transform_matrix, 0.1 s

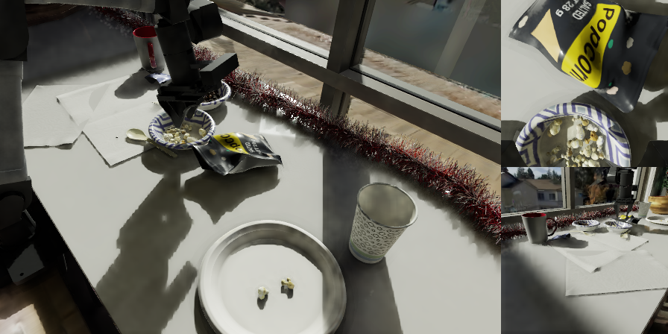R 362 -9 69, 7 -24 -97, -93 -36 2, 41. Camera 58 -543 476, 51 53 -67, 74 -67 3
matrix: 0.353 -0.933 0.071 0.362 -0.902 -0.359 -0.238 -0.009 0.247 0.020 -0.969 0.069; gripper: 0.041

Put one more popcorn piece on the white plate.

matrix: 0.363 -0.928 0.080 0.363 -0.898 -0.372 -0.236 -0.003 0.249 0.014 -0.968 0.070
